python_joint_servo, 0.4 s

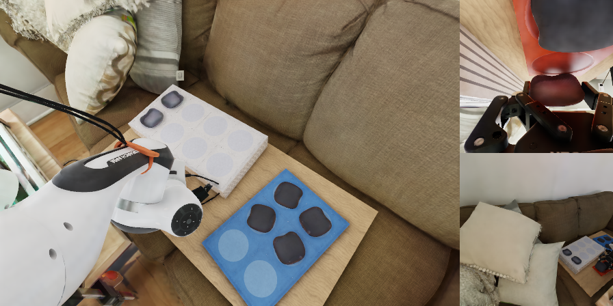R joints -86 77 28 -124 -11 147 -142, 283 -68 230, 4 80 -60, -100 5 0, 75. Camera 278 -518 880, 30 42 -86, 70 -71 -11
arm.servo_j([-1.508, 1.342, 0.486, -2.165, -0.184, 2.568, -2.486])
arm.gripper.move(0.075)

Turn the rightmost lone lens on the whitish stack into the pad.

arm.servo_j([-1.412, 1.345, 0.419, -2.154, -0.221, 2.729, -2.466])
arm.gripper.move(0.035)
